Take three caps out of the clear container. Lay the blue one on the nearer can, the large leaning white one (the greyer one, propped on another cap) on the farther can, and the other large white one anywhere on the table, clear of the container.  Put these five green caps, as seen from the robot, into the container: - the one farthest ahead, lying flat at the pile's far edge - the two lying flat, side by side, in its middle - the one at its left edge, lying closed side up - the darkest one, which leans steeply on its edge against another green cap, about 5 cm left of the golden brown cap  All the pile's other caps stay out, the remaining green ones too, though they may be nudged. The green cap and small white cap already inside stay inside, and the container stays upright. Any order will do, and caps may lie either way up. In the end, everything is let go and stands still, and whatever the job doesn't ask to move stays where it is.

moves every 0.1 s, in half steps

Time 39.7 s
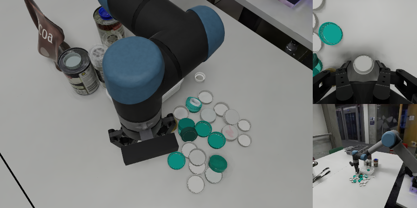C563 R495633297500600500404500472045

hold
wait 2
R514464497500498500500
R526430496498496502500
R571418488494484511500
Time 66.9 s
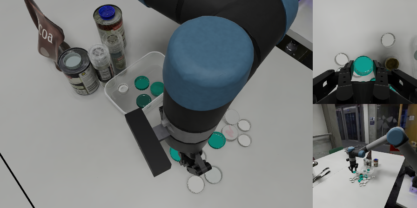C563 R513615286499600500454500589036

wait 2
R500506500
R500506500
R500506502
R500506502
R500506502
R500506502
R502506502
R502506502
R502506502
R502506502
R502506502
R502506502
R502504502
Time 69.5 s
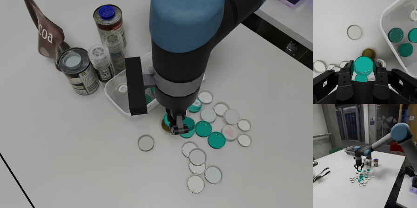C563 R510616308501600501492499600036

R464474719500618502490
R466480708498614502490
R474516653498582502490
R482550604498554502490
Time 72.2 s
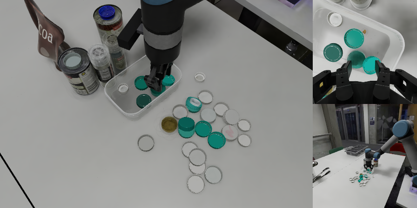C563 R506628337501600501544499590045

R501462496
R505428493
R521416475498492500500
R536416459498484500500
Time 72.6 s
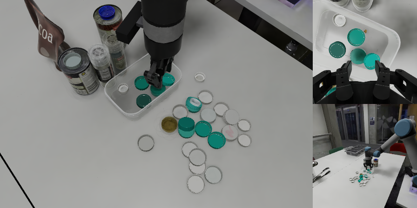C563 R506622335500600501543499590045

R568438426498478500518
R596460395500474500518
R619478369500470500518
R635490351500468500518
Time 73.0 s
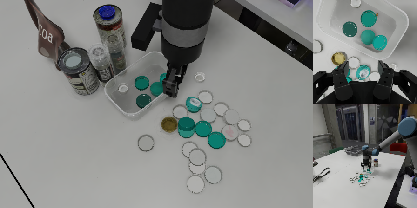C563 R516615324500600500534500594059

R640496346500466500507
R643504348502466500500
R625508368502470498500
R608512388502474498500
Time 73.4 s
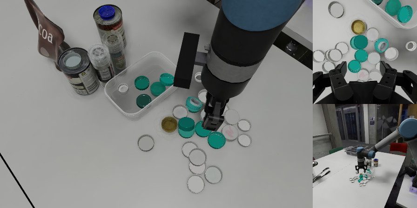C563 R531613306499600499520501598063

R574514426503482497500
R546516457503490497500
R524516480
R513516493
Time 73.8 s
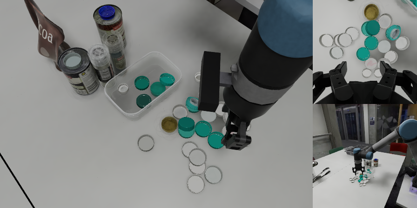C563 R538613298499600499515501599063

R506518501
R505518503
R503516503
R503512503
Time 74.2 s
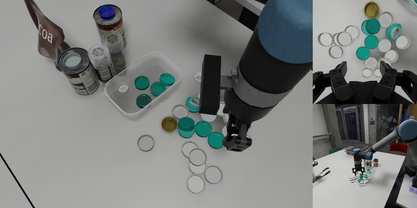C563 R539614298500600500515500599063

R500508502
hold
hold
hold
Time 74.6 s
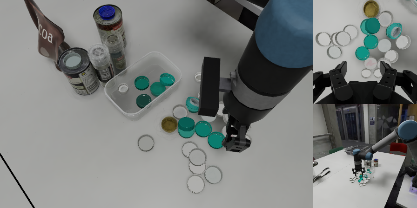C563 R539615299500600501515499599063

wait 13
R494532499
R486568501
R488596501
R495620503
R499610504
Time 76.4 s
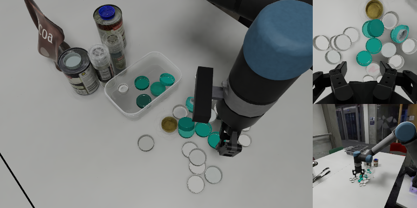C563 R537623298499600499515501599063

R503596505
R506572507
R506554507
R506538507
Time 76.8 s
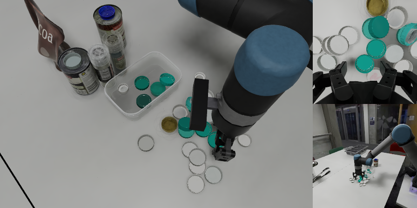C563 R537631298499600499515501599063

R506528507
R506522507
R506520507
R506516507502500500460
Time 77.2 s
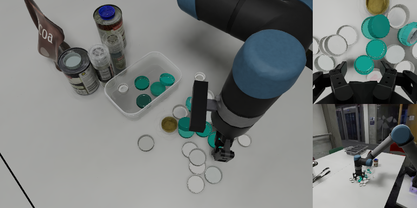C563 R537632298500600500515500599063

R503512505502500500460
R503506503500500500460
hold
R500496500500500500460
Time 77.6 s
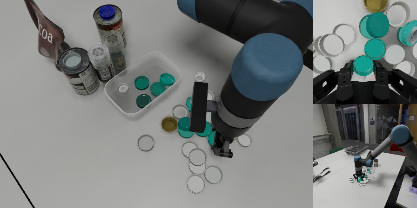C563 R537634299500600500515500599036

R500494498500500500463
R500442500500500500464
R500396500500500500464
R500366498
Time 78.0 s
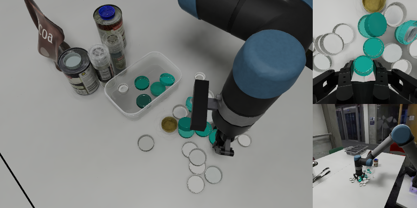C563 R538631300501600501515499599036

R497346495
R497384495
R496426493
R496456493
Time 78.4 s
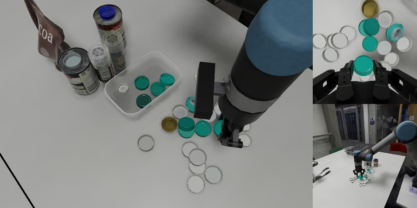C563 R538619300501600502515498599036

R496472493
R496476493
R496476493
R496478493
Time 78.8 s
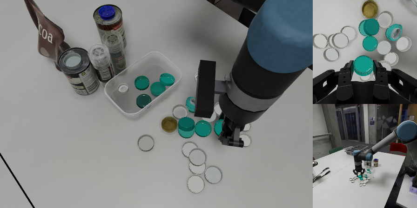C563 R538618300501600501515499599036

R496482493
R497488495
R498494498
hold
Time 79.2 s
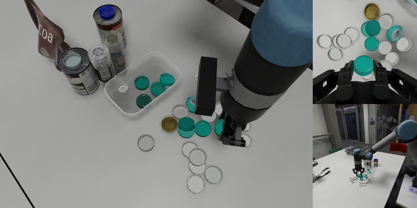C563 R537615299500600500515500599036

hold
R500504502
R500506502
R500504502
R500504502
R500504502
R500504502
R500504502
R500504502
R500504502
R500504502
R500504502
R502504502
R502504500
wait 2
R465504520500506500490
R429506540500512500490
R382506567500520500490
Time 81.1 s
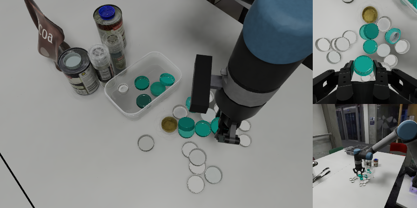C563 R534616301500600500517500599036

R345508587500528500490
R323508600500532500490
R313508609500534500490
R313508609500532500490
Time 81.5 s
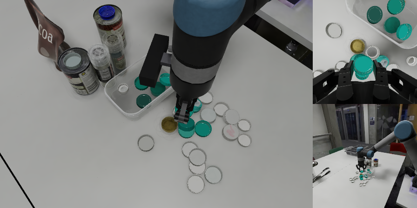C563 R515617312500600500529500596036

R315506606500530500490
R343506588500526500490
R370508572500522500490
R423522542500518500490
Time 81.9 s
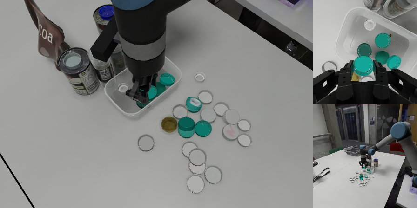C563 R496618323501600501539499592036

R469534515498516500490
R490556502498510500490
R501576496
R503564495
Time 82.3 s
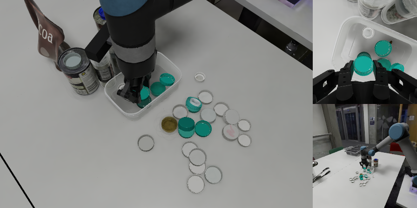C563 R493624325500600500544500590036

R502548498
R502528498
R502514498
R502506498500498500514
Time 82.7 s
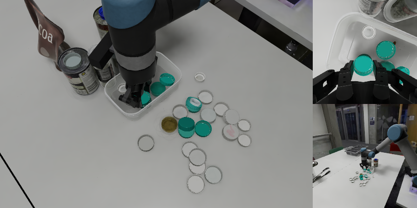C563 R493629325500600500544500590036

R502500498500498500509
R502498498500498500509
R502498498500498500509
R500498498500500500509
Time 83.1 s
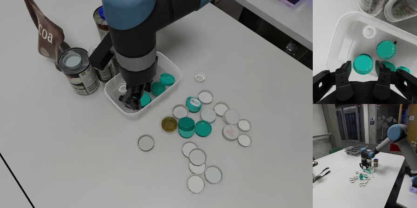C563 R493629324500600500544500590046

hold
hold
hold
R502454498
R503410495
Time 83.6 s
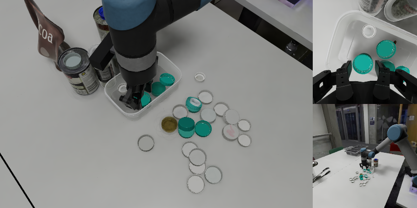C563 R493628324501600500544499590045

R536386480500472502500
R568374465498444502500
R614396442498414502519
R650422426498392502519
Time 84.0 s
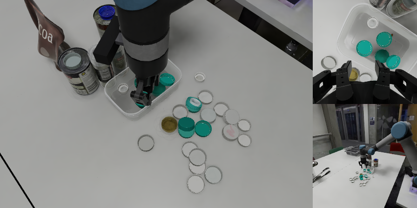C563 R501616320501600501526499597045

R676454414498384502519
R691480411498382502519
R671498421498394502508
R647510433498406502500
